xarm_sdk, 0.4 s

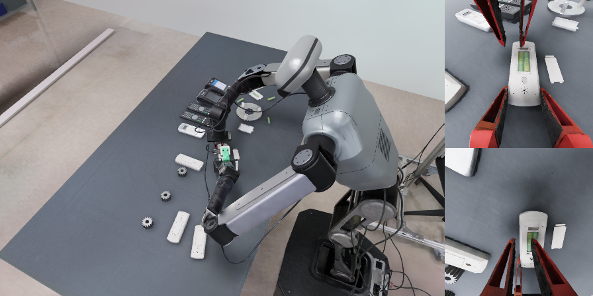R 422 -30 50, 4 -7 -100, -88 -48 0, 21. L 369 23 14, 38 -67 -64, -87 -49 -1, 49. Camera 25 835 1167, 26 -59 -76, -91 -40 0
right.set_servo_cartesian([421.6, -29.7, 49.9, 179.8, -4.8, -61.5])
right.set_gripper_position(183)
left.set_servo_cartesian([369.2, 23.3, 13.6, -179.5, -50.4, -61.3])
left.set_gripper_position(414)

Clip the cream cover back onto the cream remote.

right.set_servo_cartesian([422.9, -29.9, 52.0, 180.0, -4.8, -61.6])
right.set_gripper_position(203)
left.set_servo_cartesian([370.0, 27.2, 11.8, -179.3, -50.0, -61.1])
left.set_gripper_position(43)
